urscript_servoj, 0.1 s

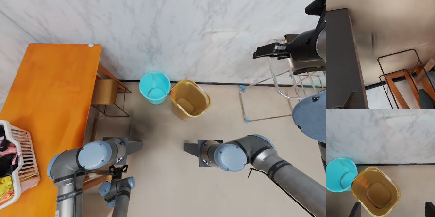R joints -73 -53 -113 -76 82 16, 371 -367 1166, 49 1 -87, -1 -100 -2, 87. L joints -253 -172 -127 -21 93 22, -123 388 378, 74 17 -65, 0 97 25, 88. Camera 67 1 1514, 27 0 -96, 2 -100 0
servoj([-1.2699, -0.9174, -1.9656, -1.3317, 1.4351, 0.2785]) # right
rq_move(1) # right
servoj([-4.4077, -3.0003, -2.2130, -0.3606, 1.6279, 0.3823]) # left
rq_move(0) # left

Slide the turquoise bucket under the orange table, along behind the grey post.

servoj([-4.7387, -3.0080, -2.1999, -0.3641, 1.5489, 0.4163]) # left
